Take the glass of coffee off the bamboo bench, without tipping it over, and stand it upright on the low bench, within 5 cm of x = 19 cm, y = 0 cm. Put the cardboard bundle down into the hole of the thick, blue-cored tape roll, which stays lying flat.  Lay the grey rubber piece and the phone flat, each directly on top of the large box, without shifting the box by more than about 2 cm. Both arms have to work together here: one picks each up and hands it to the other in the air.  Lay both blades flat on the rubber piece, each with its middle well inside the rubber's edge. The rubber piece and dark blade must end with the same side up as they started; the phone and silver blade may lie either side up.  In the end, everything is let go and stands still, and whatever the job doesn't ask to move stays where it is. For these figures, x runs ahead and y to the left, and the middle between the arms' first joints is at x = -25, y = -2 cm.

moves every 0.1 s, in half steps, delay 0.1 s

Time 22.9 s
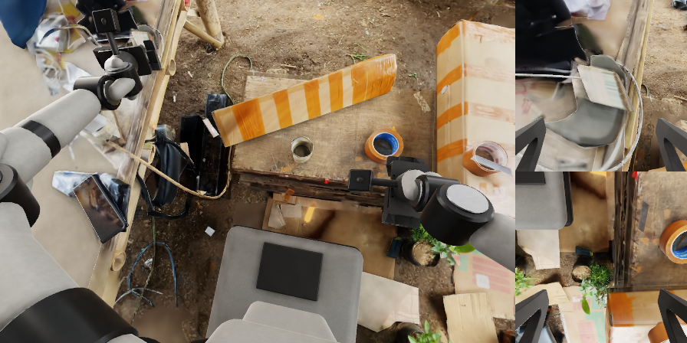C575 R558660274500600502518498598089e602572212 L408647369490554583599501511089e415574259

L502520532502498498485
L505530540500500498491
L510536535
L508532531
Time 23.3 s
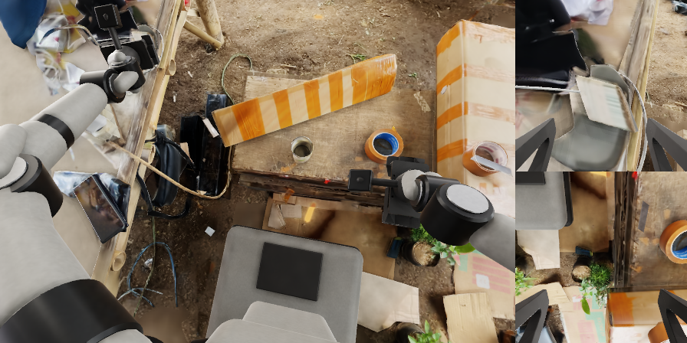C575 R558660274500600502518498598089e602572212 L407650375489553584599500513073e418578263

L508524523
L505520517
L505516515
L503514514
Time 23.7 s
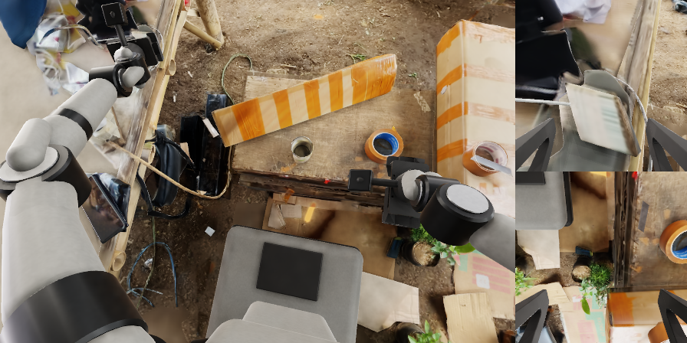C575 R558660274500600502518498598089e602572212 L408654380489554584599499513073e424583268

L504512511
L504512509e527506513
L503510508e527506513
L506506509
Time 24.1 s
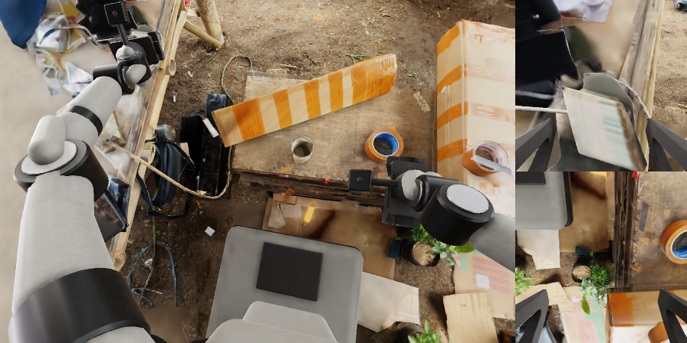C575 R558660274500600502518498598089e602572212 L407656382489554583599500513073e428585270

L506498513
L504502509
L503502506
L502504502
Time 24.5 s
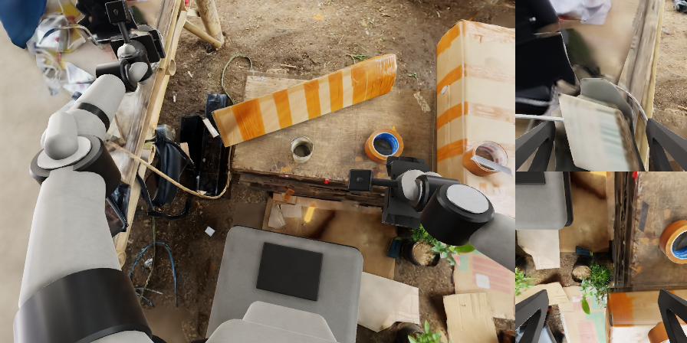C575 R558660274500600502518498598089e602572212 L407656384490554584599499513073e431586272

L502504500
hold
hold
L500502498500502500460
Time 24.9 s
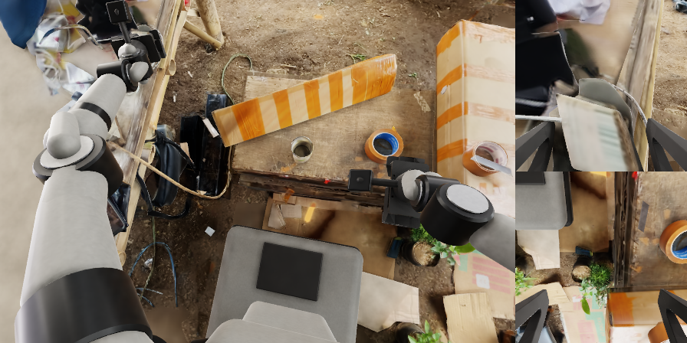C575 R558660274500600502518498598089e602572212 L408656384490554584599499512073e432586272

L500500498500500500460
L500500498500500502460
L500502498500500500460
L500504498500500500460
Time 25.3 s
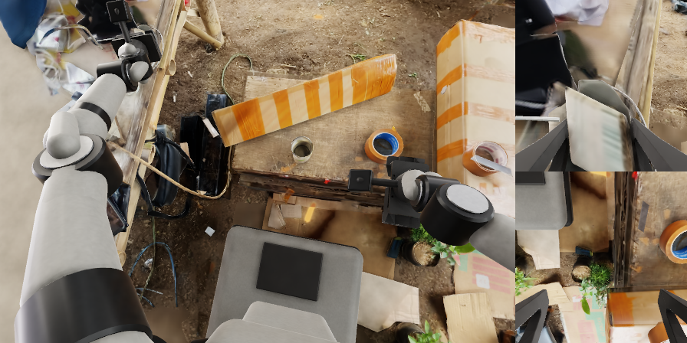C575 R558660274500600502518498598089e602572212 L408656384490553584599499512047e432586272

L500502498500500500460
hold
hold
hold
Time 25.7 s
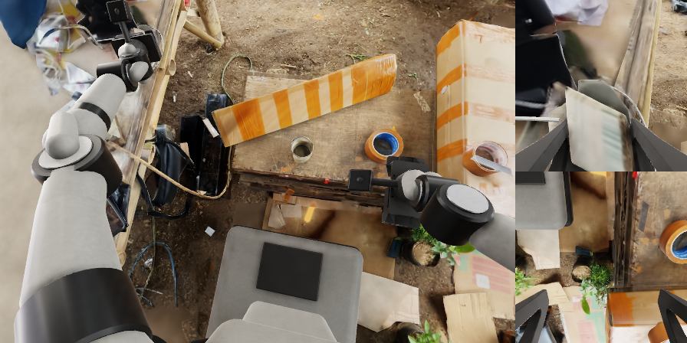C575 R558660274500600502518498598089e602572212 L408656384490553584599499512047e431586272

L500504498
hold
R500500500500500500469 L505486483
R500500500500500500469 L510468466
R500500500500500500481 L521454458
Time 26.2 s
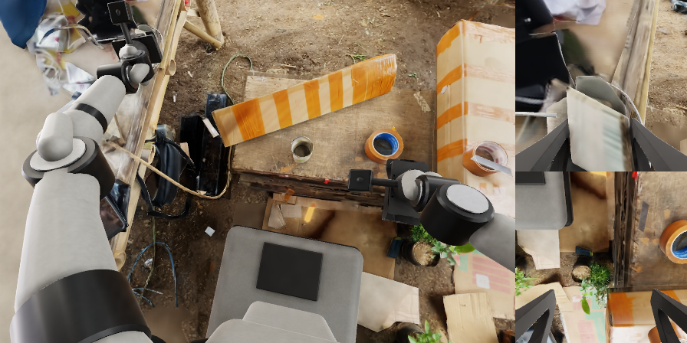C575 R558660274500600502518498598067e602572212 L410656382491554584599500511046e428584270

L522438463
Re493480505 L519438480506496501490
Re491478508 L530446486508502501490
R499496508 L545456479510508500490
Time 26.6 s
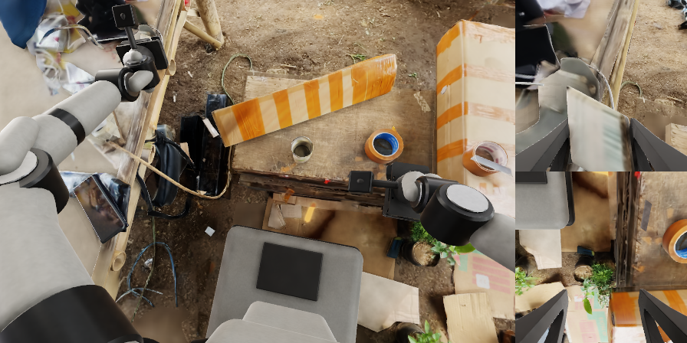C575 R558660273501600500519500598057e602571212 L417650374491555583599500510046e420576264

R499496508 L558460471510512500490
R497502496 L532466488508506501490e500470490
R499502496 L531470492514512501490e502476491
Re491480506 L549470489520522500490
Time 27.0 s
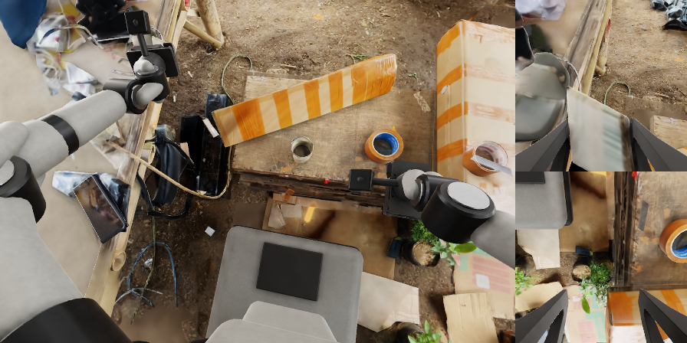C575 R558660274501600502518498598057e601570212 L426647368496551586600501504046e418571260

Re491478508 L557476488516522499490
R494494513499504506500 L554482486518524501490
R484490525501508514500 L556480486523528502490
R474494527496514523500 L565488476523532502490
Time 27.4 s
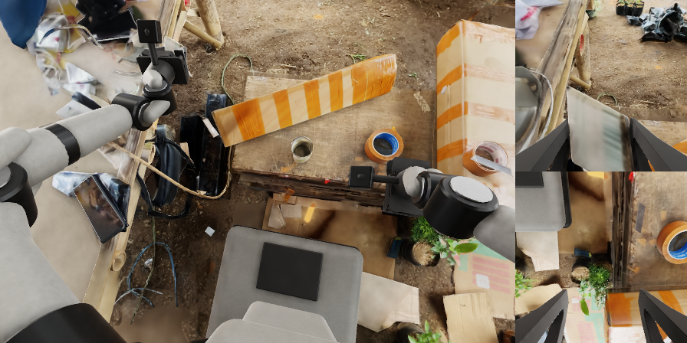C575 R557658277498600502519498598057e600568213 L436645364509541591599502489046e417570259

R469496530493518530500 L573492474523534502490
R466494539494518534500 L573492474523534502490
R465494539492520534500 L573492474523534502490
R464494537492520534500e498514521 L578494473523536502490e517514515
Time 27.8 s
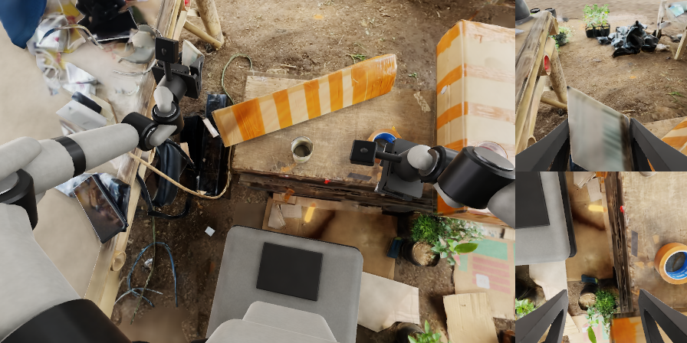C575 R552656284478598501530506595057e601571216 L448644358528527592595507469046e417572259

R463492539494520536500e496514521 L583494475523536502490e522516518
R463488543494520534500 L579490477523536502490
R464486547496520533500 L578484480525534502490
R459490542494518536500 L577490476525534502490
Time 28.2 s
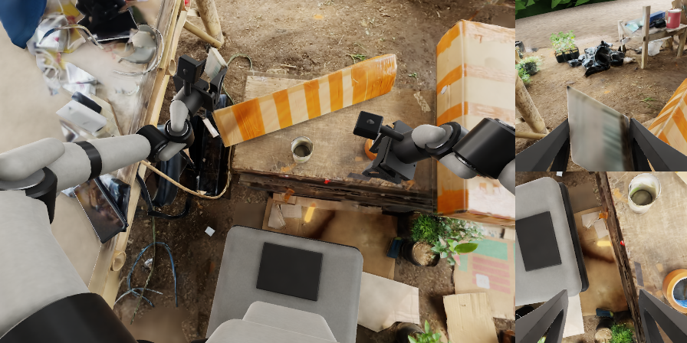C575 R545653293456590502540517590057e601575220 L463645352549515586585515449046e420576262

R461492540494520536500 L576500472523534502490
R463490543494520534500 L572498472523532502490
R462486546494520534500 L575494474523532504490
R460486546494520534500 L574494472523534504490
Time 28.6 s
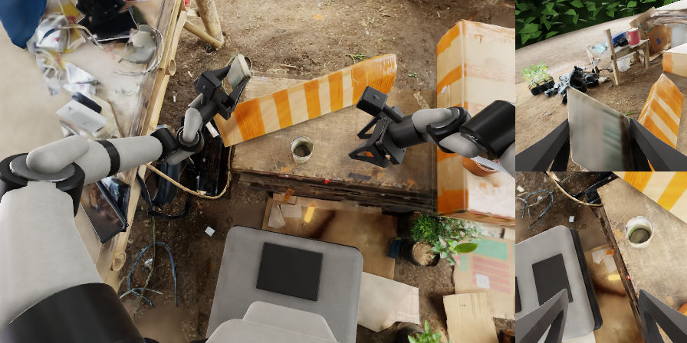C575 R538650302437577506545530584057e601582223 L477646346568504573570525434046e424582265

R460486546494520536500 L574492472525534502490
R460488546494520536500 L574494472525532502490e521534512
R462488546494520534500 L575494474522532500490e519536513
R462486546492520534500 L565494478520530500490
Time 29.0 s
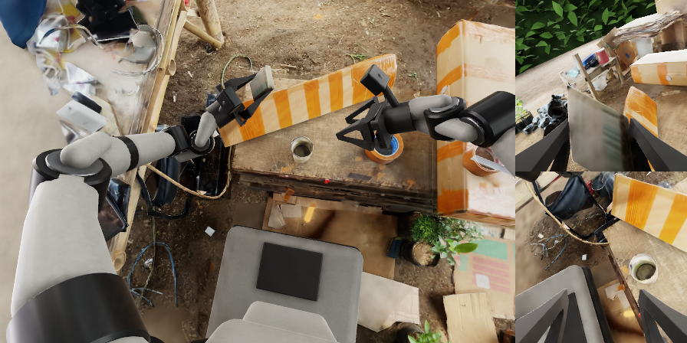C575 R532647311422561514547543577057e599589227 L491646339583496556553538424045e429588268

R460484548494520536500 L557498477519528503490
R462486548494520536500 L539492489513516502490
R460488546492520534500 L520488500506506499490
R456488551492520534500 L505488507e485506495
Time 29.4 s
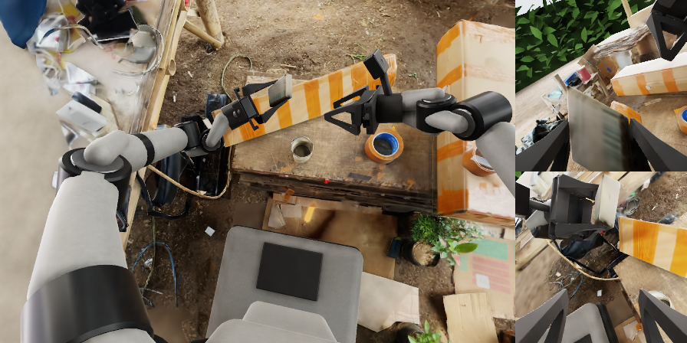C575 R525644320412542523545557569057e596598231 L500647335590493543541545420045e433592270

R449484554494520536500 L501488508e480506493
R438492548495516527500 L496494503
R434502541495510519500 L494502501
R435502534497508515500 L498492509
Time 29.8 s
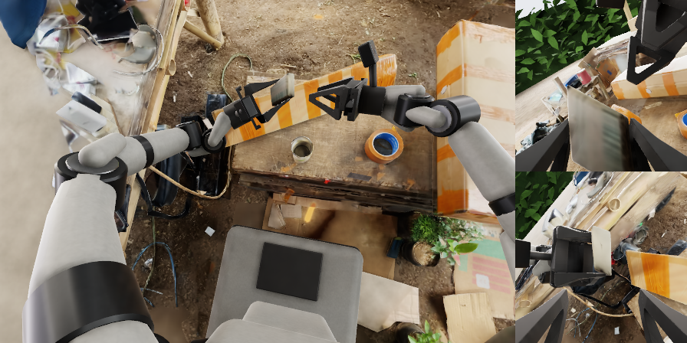C575 R516642330409525532540567563057e590607235 L501646335590492542541545421045e431593269

R452498527498506511500 L501492506
R461502519497504505500 L501492504
R467504518 Le480508491
R468504514 Le480510491
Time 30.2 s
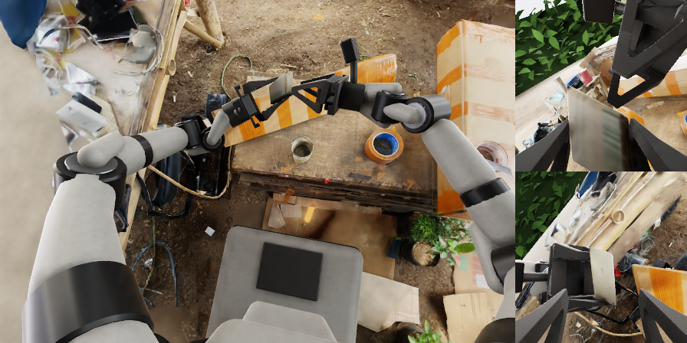C575 R508643334408519535538569561057e585612239 L501645336590491542541546421045e431593269

R471504509 L499504496
R477508508 L499510494
R479506508
R481504506 L502496502
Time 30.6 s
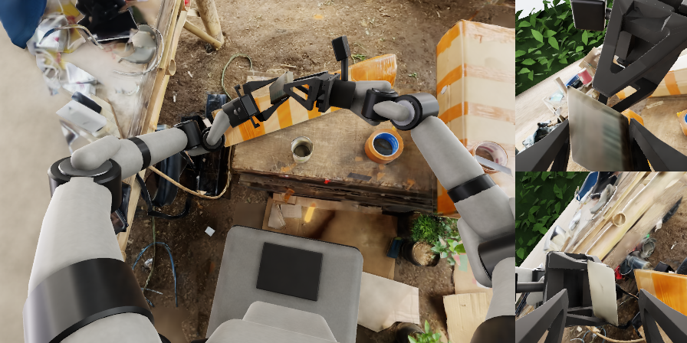C575 R504643336408519535537570561057e582613241 L500646335590492542541545421045e429594268

R482506503 Le484508493
R485506505 Le482510491
R485506505
R485506505 L498504498
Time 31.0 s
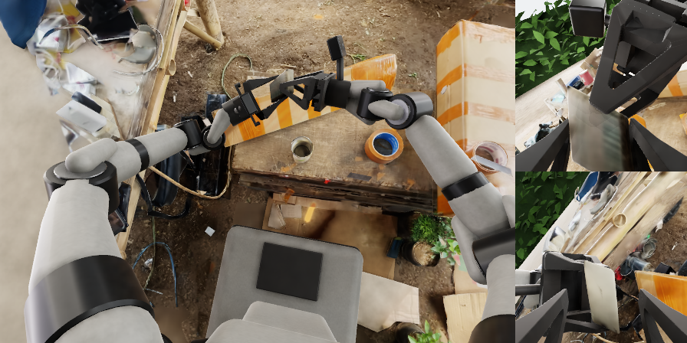C575 R502644337408518535537570561057e581614242 L501645336590491543542546421045e427595268

R488504502
R492504501
R494502501
R494502501
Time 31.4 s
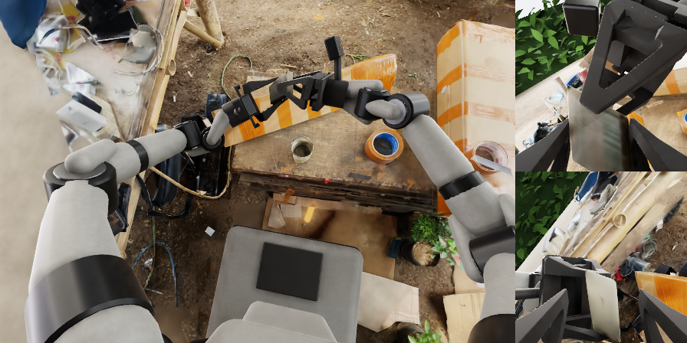C575 R501644337408518535537570561057e580614243 L500646336590492542541546421045e427595267

R494502501
R496500501
R496498501
hold
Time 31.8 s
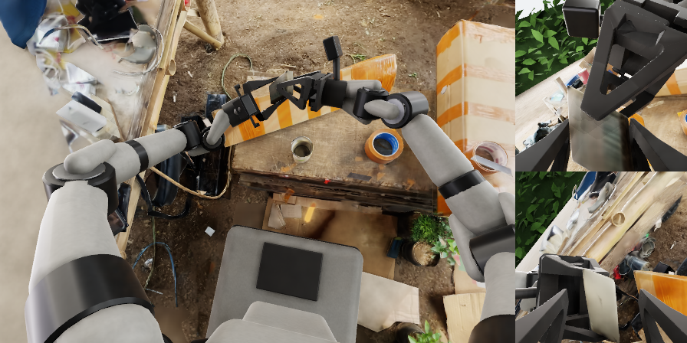C575 R501644337408520535538570560057e580613243 L500645336590492542541546421045e427595267

hold
hold
hold
R500500500500500500460
R500500500500500500460
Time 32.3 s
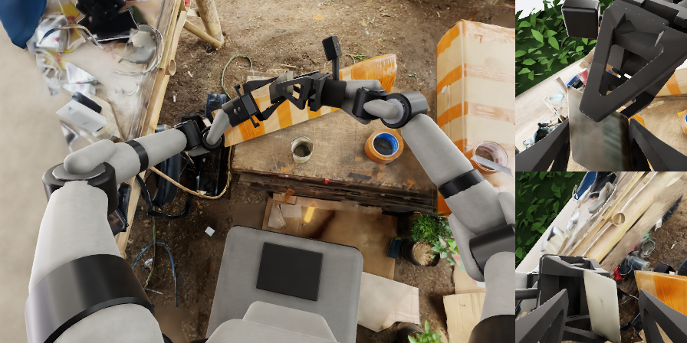C575 R500644337408520535538570560051e580613243 L500645336590492542541546421045e427595267

R500500500500500500460
R500500500500500500476
R500500500500500500479
R500500500500500500479
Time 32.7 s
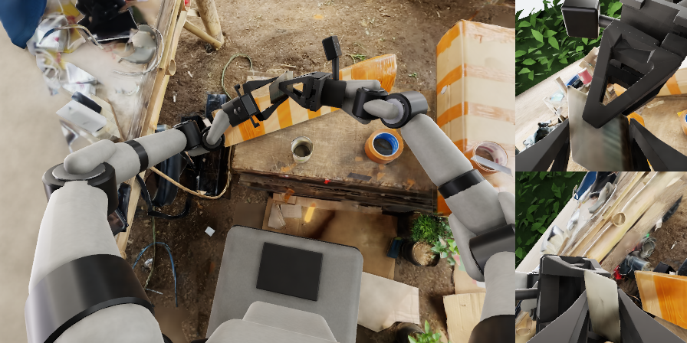C575 R500644337408520535538570560021e580613243 L500645336590492542541546421045e427595267

R502500500500500500479
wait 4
L500500500500500500540
L500500500500500500540
R498500500500498500481 L500500500500500500540
R498500500500498500483 L500500500500500500521
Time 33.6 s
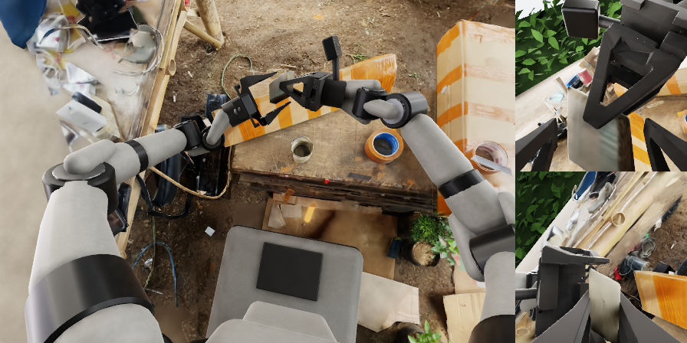C575 R500644337409520535538570560018e580613243 L500645336590492542541546421076e427595267

R500500500500500500483 L500500500500500500506
R498498498500500502483
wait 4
L478502490
L458504481
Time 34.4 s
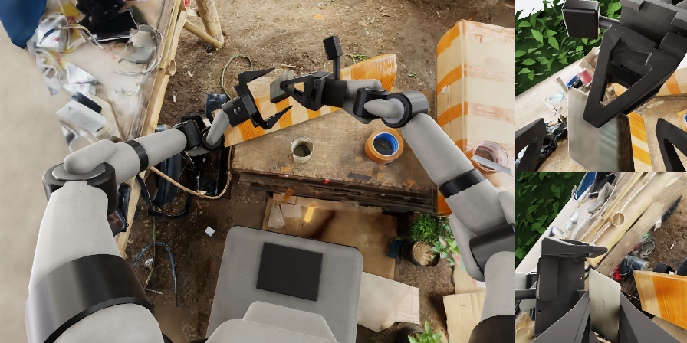C575 R501645338409520535538570560018e580613243 L500645336590492542541546421089e426595267

R515500495 L433504480496496501500
R531502490 L423508482492492501500
R545506488 L422502486490490502500e451486466
R563514486499504494490 L425496500488486500500e451480464
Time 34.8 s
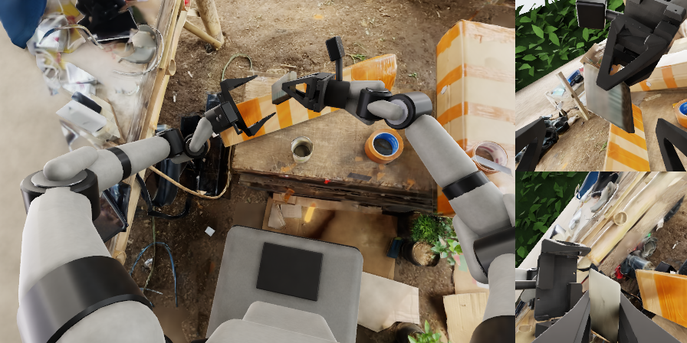C575 R503644336408519534537570561018e582612242 L489646332589494544542544421089e420592263

R570518483498506490490 L424498508484482501500
R576520482500508490490 L425500510482480503500
R576528484499510486490 L428496509482480503500
R574536482498512480490 L432492515482480503500
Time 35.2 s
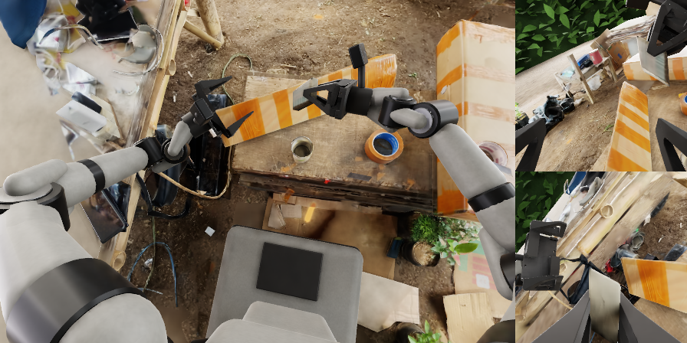C575 R515647333411525537543568559018e588610236 L475645332584499555551536422089e413588257

R570536485498514478490 L434490516482482503500
R568538485498516476490 L430492515482482503500
R570546485497516474490 L423492514480478504500
R558538485498514478490 L433494510482480503500
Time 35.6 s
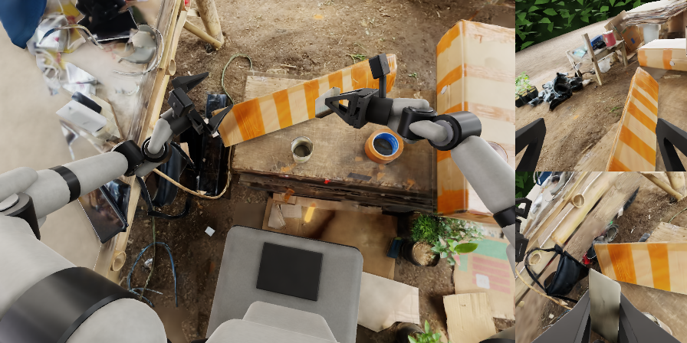C575 R528654330419537545558561554018e594606230 L462644336576508564561527425089e409581253

R561538487498514478490 L435490512484482503500
R562540484498514476490 L432492515482480503500
R561538487498514476490 L435492512482482503500
R561538487498514476490 L435492510482482501500
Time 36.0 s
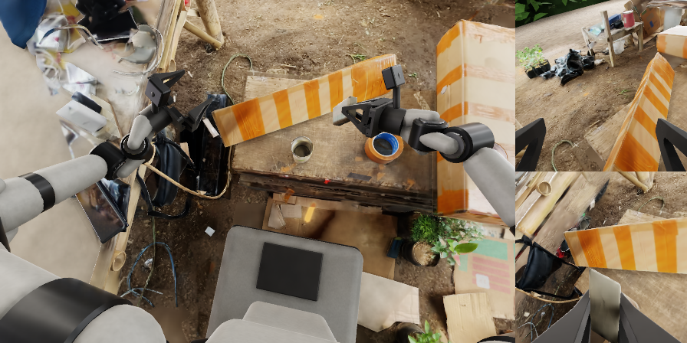C575 R539660327430549551571552547018e597604226 L449643338567518572569520431089e406574247

R563540486499514474490 L431492511482480501500
R558536485500514478490 L435494510484482503500
R560538485498514478490 L437494512484482503500
R564540484497514474490 L435496512480480502500
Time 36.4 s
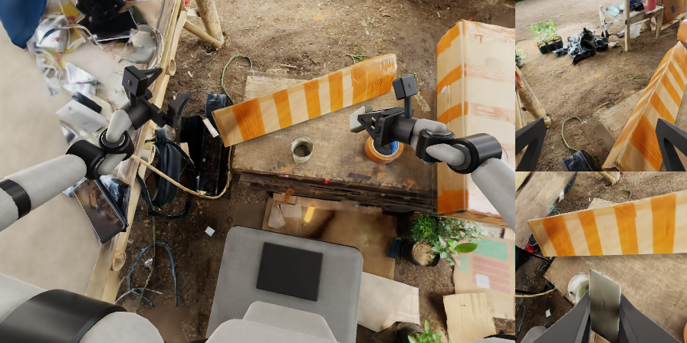C575 R550667325443559557582541540018e599602222 L437642340557528577577514438089e404569243

R559536487498512476490 L443492512484482501500
R560536485498514478490 L444492514484482501500
R565536486500516476490 L442498517482480501500
R560536485498514476490 L448494516486482501500
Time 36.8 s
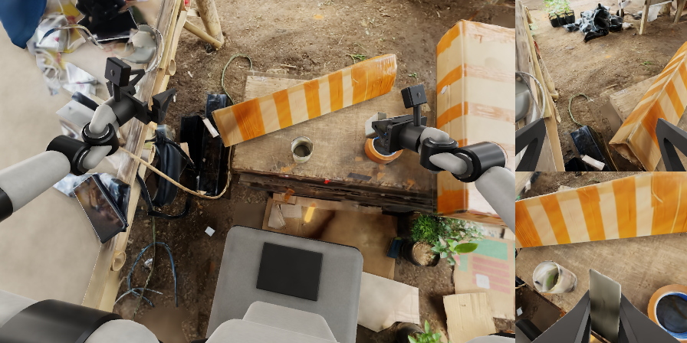C575 R561674323458567561591528532018e600601220 L426642342547539579584507447089e403565240

R556538486498512478490 L448500518486482503500
R565542486500514476490 L451508519484480503500
R564544484498514476490 L457508520486482503500
R559556487496514478490 L460514528486482501500
